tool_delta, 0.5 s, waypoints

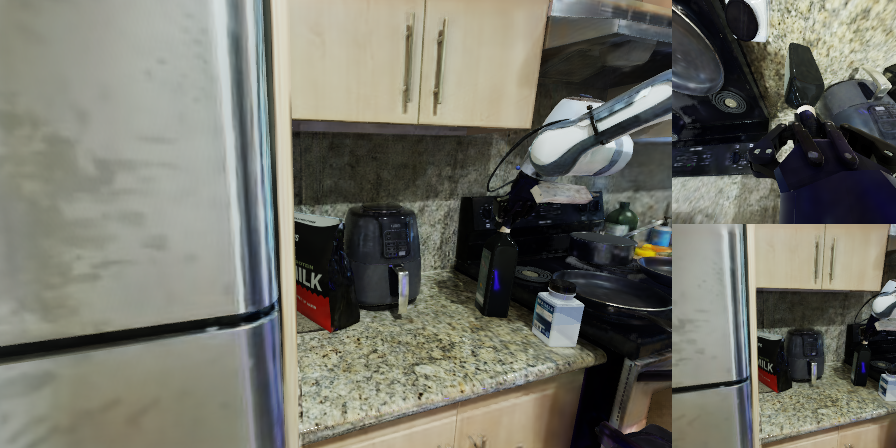R 480 180 800, -11 88 45, -99 -4 -16, 30. Camera 439, 0 22 98, 100 0 0

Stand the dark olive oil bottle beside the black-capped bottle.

R479420514508501506470
